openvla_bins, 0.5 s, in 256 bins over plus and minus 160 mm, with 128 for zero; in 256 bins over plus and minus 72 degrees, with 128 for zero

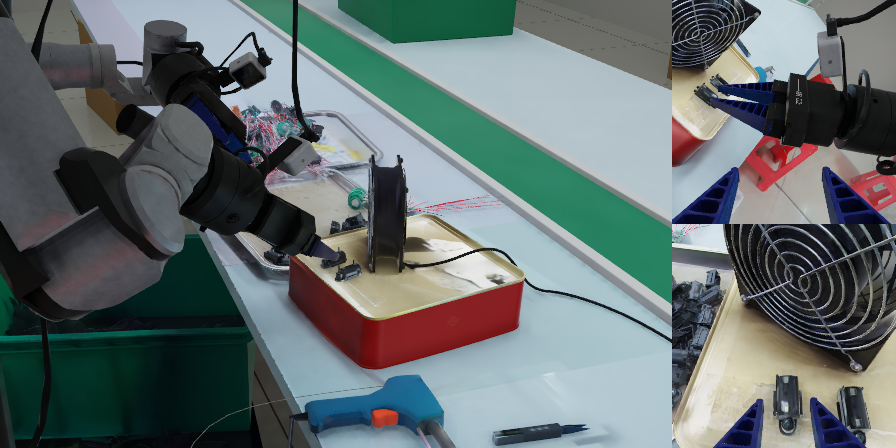R -12 34 1216, 65 30 69, 62 32 -72, 30. L -134 -102 1285, 51 49 -70, -50 -50 -71, 52. Camera 603, 0 -91 -41

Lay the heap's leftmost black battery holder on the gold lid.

100 110 90 128 128 128 76 128 128 128 128 128 128 131
